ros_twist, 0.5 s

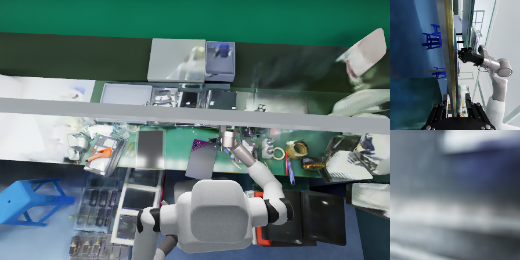R 404 -68 11, 25 25 -93, -14 -94 -30, 3. L 118 70 3, 88 -48 0, 0 0 100, 33. Camera 59 50 1258, 33 -1 -95, -8 -100 -2

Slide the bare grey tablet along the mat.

right_twist: {linear: {x: -0.036, y: -0.005, z: 0.000}, angular: {x: 0.03, y: 0.01, z: -0.04}}
right_gripper: {position: 0.003}
left_twist: {linear: {x: 0.000, y: 0.000, z: 0.000}, angular: {x: 0.00, y: 0.00, z: 0.00}}
left_gripper: {position: 0.034}
